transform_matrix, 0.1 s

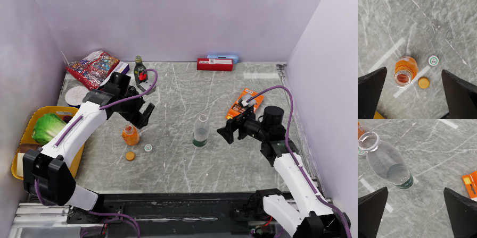R 277 -184 188, 67 64 -38, 66 -75 -10, 86. L 319 150 186, 44 -42 -79, -70 -71 -1, 86. Camera -185 19 961, 53 -2 -85, -2 -100 2
right matrix: 0.346 0.656 0.671 0.277 0.180 -0.748 0.639 -0.184 0.921 -0.100 -0.377 0.188; gripper: 0.086
left matrix: 0.562 -0.701 0.439 0.319 -0.559 -0.713 -0.422 0.150 0.609 -0.008 -0.793 0.186; gripper: 0.086

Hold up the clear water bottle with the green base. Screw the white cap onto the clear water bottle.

right matrix: 0.190 0.730 0.657 0.269 0.113 -0.681 0.724 -0.170 0.975 -0.063 -0.212 0.197
left matrix: 0.483 -0.817 0.314 0.294 -0.742 -0.572 -0.349 0.137 0.465 -0.064 -0.883 0.170
